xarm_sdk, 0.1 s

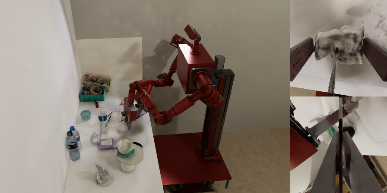R 404 159 135, 42 83 -35, -51 -11 -85, 4. L 470 173 84, 14 3 -99, 21 -98 0, 68. Camera 500 1558 1260, -9 -82 -56, -99 11 0
right.set_servo_cartesian([403.8, 158.7, 135.1, -112.5, 22.2, -35.7])
right.set_gripper_position(35)
left.set_servo_cartesian([470.0, 172.7, 84.1, 179.9, -8.1, 11.9])
left.set_gripper_position(614)

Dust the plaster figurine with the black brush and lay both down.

right.set_servo_cartesian([405.5, 156.6, 130.9, -113.2, 22.1, -35.9])
right.set_gripper_position(0)
left.set_servo_cartesian([469.0, 173.1, 82.7, 179.8, -8.1, 11.6])
left.set_gripper_position(240)
